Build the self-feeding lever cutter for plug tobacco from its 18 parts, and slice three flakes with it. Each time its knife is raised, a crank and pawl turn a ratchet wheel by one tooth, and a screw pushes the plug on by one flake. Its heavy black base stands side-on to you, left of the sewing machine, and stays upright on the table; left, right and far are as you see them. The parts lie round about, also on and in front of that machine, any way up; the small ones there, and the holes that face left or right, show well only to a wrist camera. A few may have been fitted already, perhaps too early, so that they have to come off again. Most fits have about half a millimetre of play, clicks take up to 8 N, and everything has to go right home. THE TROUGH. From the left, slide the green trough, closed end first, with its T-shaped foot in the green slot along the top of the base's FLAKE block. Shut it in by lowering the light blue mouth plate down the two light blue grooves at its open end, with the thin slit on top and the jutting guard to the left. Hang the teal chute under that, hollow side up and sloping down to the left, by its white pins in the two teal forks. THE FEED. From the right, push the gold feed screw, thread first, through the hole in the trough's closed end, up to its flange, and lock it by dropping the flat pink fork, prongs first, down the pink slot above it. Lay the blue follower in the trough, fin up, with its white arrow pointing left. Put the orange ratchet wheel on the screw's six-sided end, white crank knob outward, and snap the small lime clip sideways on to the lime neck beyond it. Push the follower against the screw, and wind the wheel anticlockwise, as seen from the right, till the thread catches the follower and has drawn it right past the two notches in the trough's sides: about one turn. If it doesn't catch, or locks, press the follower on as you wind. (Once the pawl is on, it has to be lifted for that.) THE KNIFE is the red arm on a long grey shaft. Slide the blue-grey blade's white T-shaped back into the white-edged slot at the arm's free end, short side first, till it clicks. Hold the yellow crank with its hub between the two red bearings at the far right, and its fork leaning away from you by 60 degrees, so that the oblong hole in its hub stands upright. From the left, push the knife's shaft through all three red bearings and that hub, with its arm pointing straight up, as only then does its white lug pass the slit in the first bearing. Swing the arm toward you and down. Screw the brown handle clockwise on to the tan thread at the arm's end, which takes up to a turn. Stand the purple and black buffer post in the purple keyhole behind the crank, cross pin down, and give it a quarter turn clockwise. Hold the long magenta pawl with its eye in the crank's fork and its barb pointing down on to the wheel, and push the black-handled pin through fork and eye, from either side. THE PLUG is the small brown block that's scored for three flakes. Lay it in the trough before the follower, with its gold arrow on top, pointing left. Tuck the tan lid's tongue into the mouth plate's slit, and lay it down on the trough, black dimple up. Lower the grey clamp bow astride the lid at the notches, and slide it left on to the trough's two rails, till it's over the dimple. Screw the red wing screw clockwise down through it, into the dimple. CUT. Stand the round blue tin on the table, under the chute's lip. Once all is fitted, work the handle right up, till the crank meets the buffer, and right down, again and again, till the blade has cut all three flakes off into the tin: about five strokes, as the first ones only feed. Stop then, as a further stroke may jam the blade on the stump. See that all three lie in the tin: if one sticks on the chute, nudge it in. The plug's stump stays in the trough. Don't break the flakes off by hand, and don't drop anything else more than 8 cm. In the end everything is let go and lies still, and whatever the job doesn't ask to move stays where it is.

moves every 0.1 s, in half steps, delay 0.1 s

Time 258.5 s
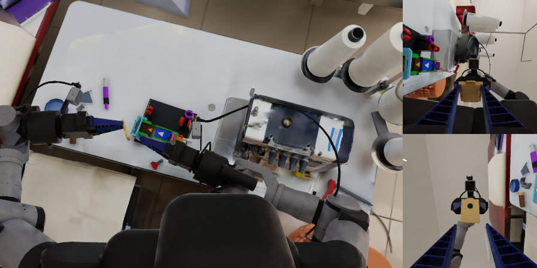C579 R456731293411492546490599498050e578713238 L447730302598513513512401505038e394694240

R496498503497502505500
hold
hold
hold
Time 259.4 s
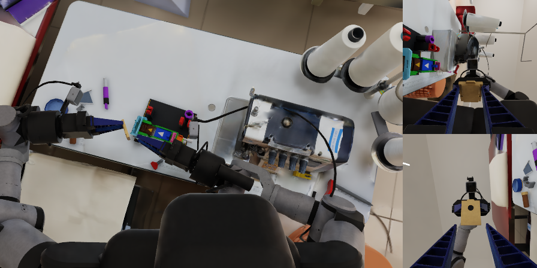C579 R454731294412492547488599495050e576714238 L446730302598513513512401505038e393694240

R487494506
R489496506
R491498506
R491500506
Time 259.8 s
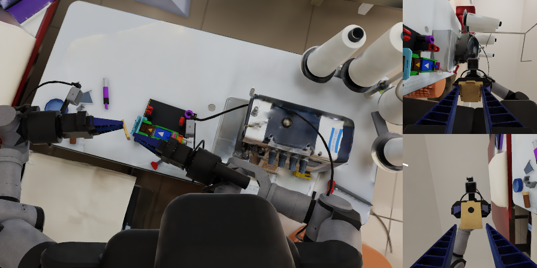C579 R452731295412492547488599495050e574714238 L446730302598513513512401505038e393694240

R491500506
R493500505
R493498505
R493498503
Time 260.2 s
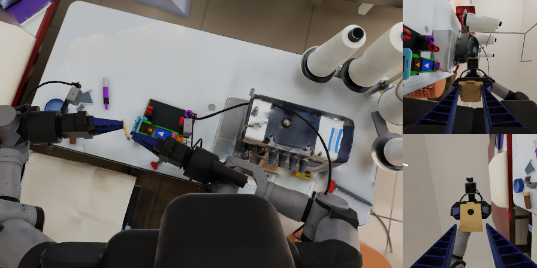C579 R450731296412492547488599495050e572715239 L446730302598513513512401505038e393694240

R494498503
R496500503
R497500505
R494500503
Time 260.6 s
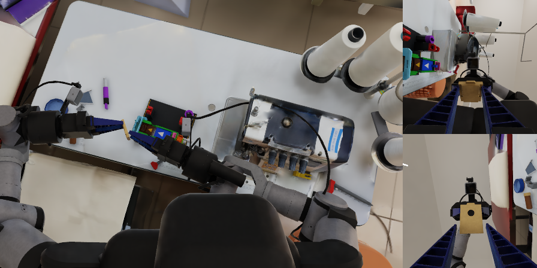C579 R450731296412492547488599495050e572715239 L446730302598513513512401505038e393694240

R494498503
R494498503
R495498505
R495500505
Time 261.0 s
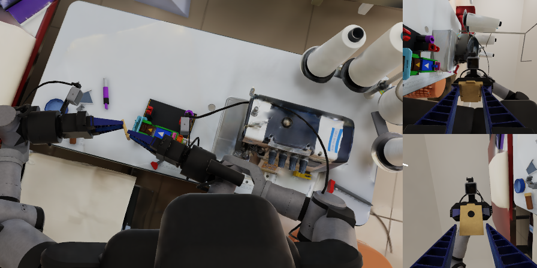C579 R448730296412492547488599495050e571715240 L446730302598513513512401505038e393694240

R495500505
R493498503
R494498503498500500460
R498500502498500500460
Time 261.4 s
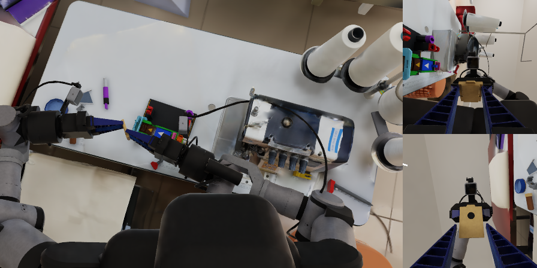C579 R447730297412492547488599495039e570715240 L446730302598513513512401505038e393694240

R500498502500500500461
R500498502500500500462
R500500502500500500462
hold
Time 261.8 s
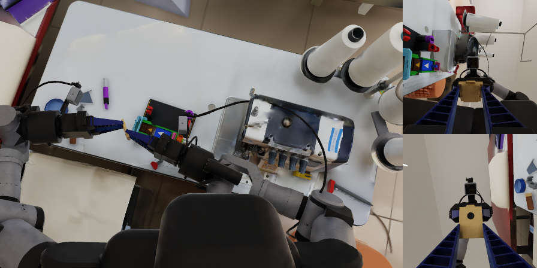C579 R447730297412492547488599495039e570715240 L446730302598513513512401505038e393694240

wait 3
L500500498500500500514
L500500498500500500512
L500500498500500500510
hold
hold
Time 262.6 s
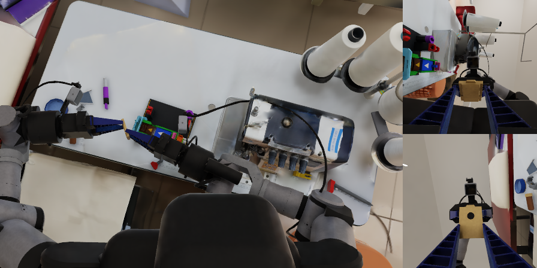C579 R447730297412492547488599495039e570715240 L446730302598513513512401505048e393694240

hold
L488498500
L477496498
L471494499
L474494501
L474494503
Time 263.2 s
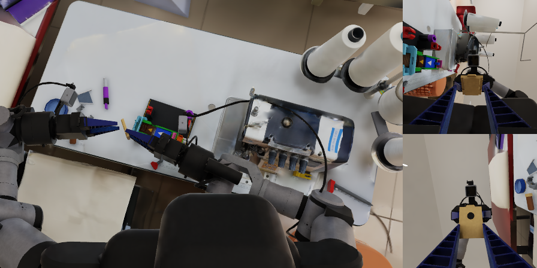C579 R447730297412492547488599495039e570715240 L441730301598513513513401505048e393693242

L472494501
L471496499
L475498498
L479502510499500508500
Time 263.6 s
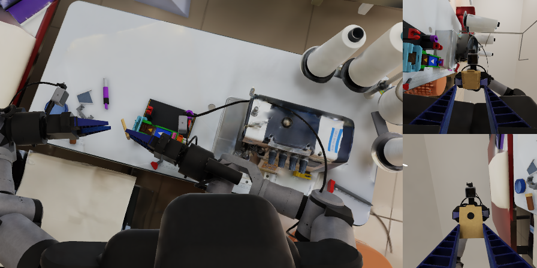C579 R447730297412492547488599495039e570715240 L436729301598513513512401504048e393691245

L481504520499498516500
L482504526500498520500e481466506
L488504514501500514500e485474505
R500504498505498493490 L490506512501502514500
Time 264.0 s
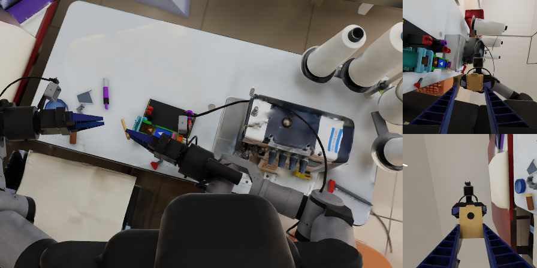C579 R447730297412492547488599495039e570715241 L432730305596524514524403505048e391686246

R500508498511496484490 L487506519499500518500
R500508500515494481490 L482502526500498520500
R500502502510496488490 L490502514500500512500
R498506500510496488490 L490504514500500512500
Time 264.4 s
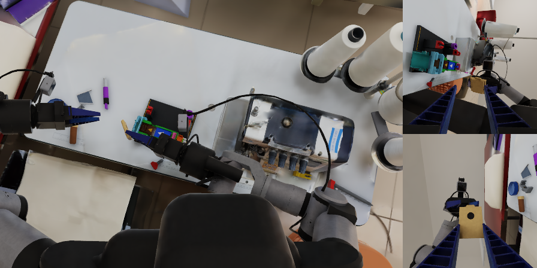C579 R448732297410498544499600502039e572713243 L429731308593535514535406505048e389682247

R498508498513494483490 L485506519501498518500
R500510498515494481490 L482502526502498522500
R500504498510496488490 L490502514501500514500
R498506498508496488490 L491502516500500512500
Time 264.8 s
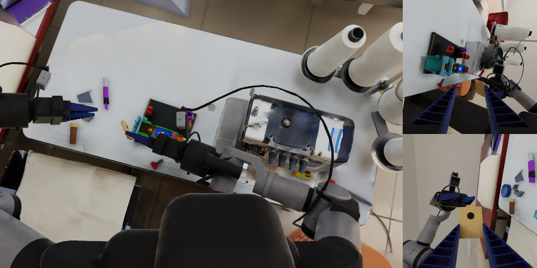C579 R448734297409504541509599510039e573712245 L426732311588545516545411506048e388679248

R498510498511494484490 L485508519499500518500
R500510498515492481490 L482504526502500520500
R500506498510494488490 L489500516500500512500
R500506498510494488490 L489502516500498512500
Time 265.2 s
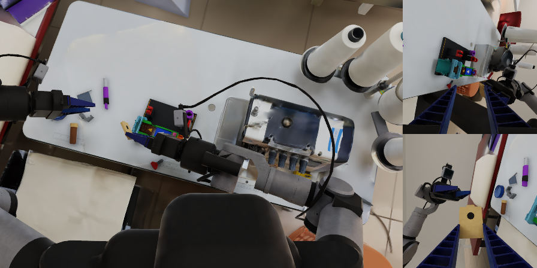C579 R448736297408511538519596518039e574709249 L423733315582556515556417506048e387676250

R500512498513492483490 L484506521499498518500
R502510500515492483490 L484504523502500520500
R500506500510496488490 L491500518503500514500
R502510500513492483490 L497500507
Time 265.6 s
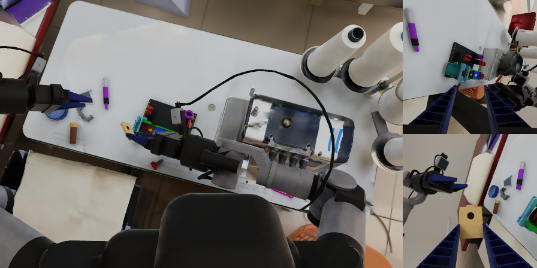C579 R448738297408518536528592527039e575706254 L420734319574565517565424506048e387673251

R504516501520488476490
R507520505524486473490
R505522503522484474490
R507522505524484473490
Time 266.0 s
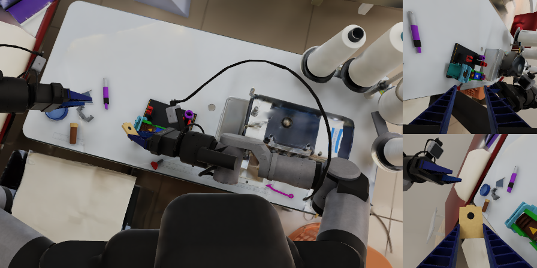C579 R449742298409529530540581543039e575700261 L420734319574566517566425506048e387673251

R509522506524484473490
R511524504523482471490
R509522506523482471490
R511522506522482474490
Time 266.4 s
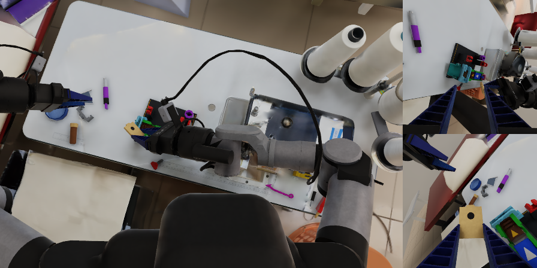C579 R451746299413542525548563561039e573690271 L420734319574566517566425506048e387673251

R512524508522482474490
R514524510524482473490
R512522508522482474490
R507514503511490484490
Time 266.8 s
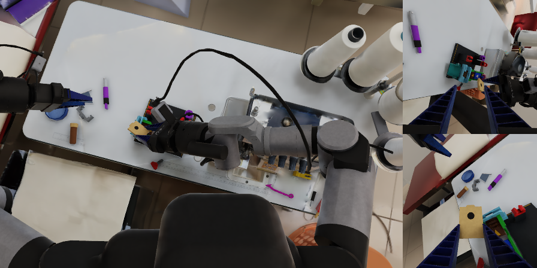C579 R454751301419554522549544575039e569680278 L420734319574566517566425506048e387673251

R507512505512490486490
R509518502515486483490
R507514505515488483490
R507514505511490484490e470464516
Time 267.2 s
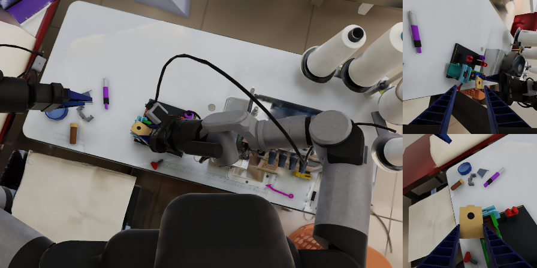C579 R455753302422559521547533582039e565674281 L420734319574566517566425506048e387673251

R507514503512488486490e470464516
R507512505512488486490
R507512503510492488490
R505508503508492490490
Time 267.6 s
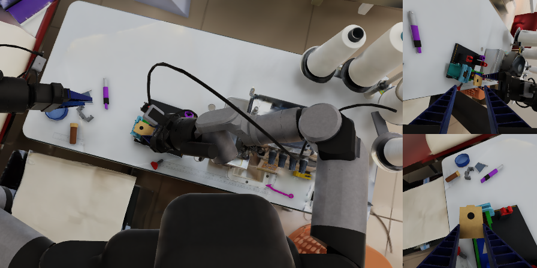C579 R456755303427566521544521587039e559667284 L420734319574566517566425506048e387673251

R506510501508492488490
R505508503508492490490
R505508503506492491490e490496502
R505508503506494491490
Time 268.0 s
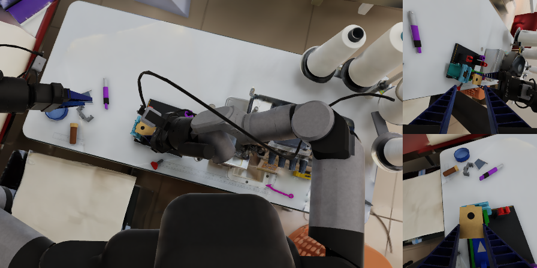C579 R458757303431570520540513591039e556664285 L420734319574566517566425506048e387673251

R501504504505496495490
R500504500503496495490
R502504502503496495490
R502504500505496493490
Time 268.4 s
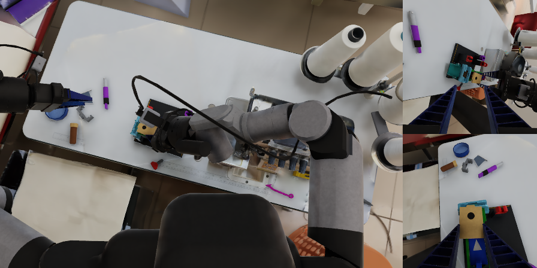C579 R458758304433571520538509592039e555663285 L420734319574566517566425506048e387673251

R504506501505496493490
R504506501505494493490e500506498
R504506501505494493490e502510498
R502504502503498495490
